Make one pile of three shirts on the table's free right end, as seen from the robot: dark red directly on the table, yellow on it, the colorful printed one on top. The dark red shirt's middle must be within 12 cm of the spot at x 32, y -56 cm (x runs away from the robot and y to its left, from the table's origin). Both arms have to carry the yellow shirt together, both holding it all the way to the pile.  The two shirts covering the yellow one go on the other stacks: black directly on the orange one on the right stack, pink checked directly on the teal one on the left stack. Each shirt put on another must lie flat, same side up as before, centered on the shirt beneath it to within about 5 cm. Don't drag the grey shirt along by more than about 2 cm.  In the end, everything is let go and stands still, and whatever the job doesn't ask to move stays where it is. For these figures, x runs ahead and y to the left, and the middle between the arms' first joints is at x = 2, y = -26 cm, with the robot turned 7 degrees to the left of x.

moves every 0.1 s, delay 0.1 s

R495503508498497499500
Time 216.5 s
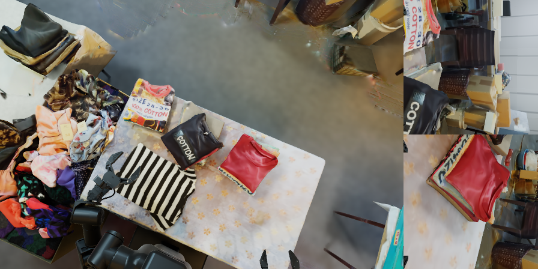C583 R584787156502559581600497500108e533801072 L414789257558524578580500440108e367809132

R491505517497495498500
R482510532493489496487
R475514544491485495487e536479498
R468518553489482494479e549473506
R466520555487481493484
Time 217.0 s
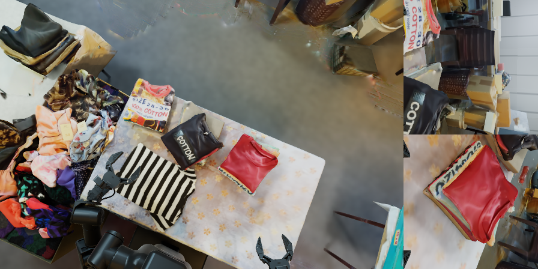C583 R578790168495565576599492514100e541797072 L414789257558524578580500440108e367809132

R464519558487479493480
R465519558488480493486
R467518558488480493482
R467517559488480493487
R471516558488482493482
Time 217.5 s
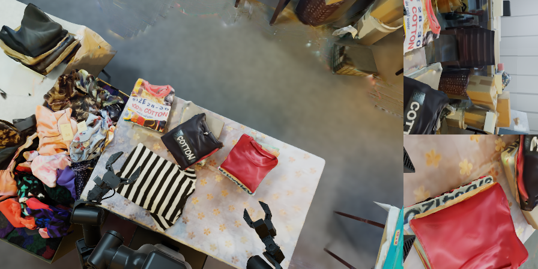C583 R559801197481582555586487549072e571781093 L414789257558524578580500440108e367809132

R471516560488481492486e521462582
R473518557489481492484e510469579
R475522556489482491489e500475577
R483527541492487493492e495488554
R490529524496493495500e493500529
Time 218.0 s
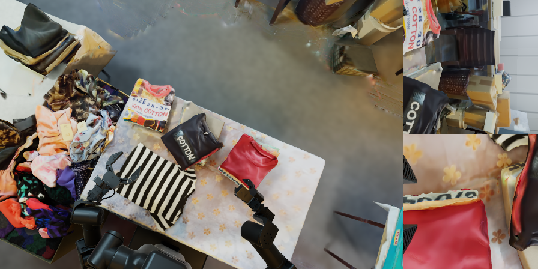C583 R545812224477592532566491575048e578768127 L414789257558524578580500440108e367809132

R497525508498498498500
R499520501
R501512499
R500505499
hold
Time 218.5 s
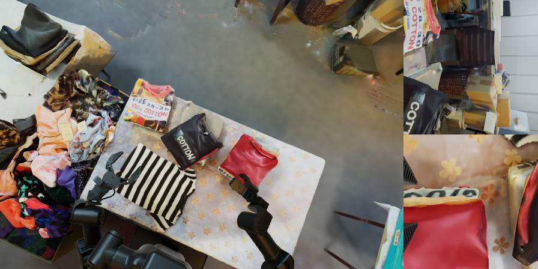C583 R543821227479594528563491577045e576770132 L414789257558524578580500440108e367809132

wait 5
R501501500
R502502501
R502502500
R502502500
R502501500
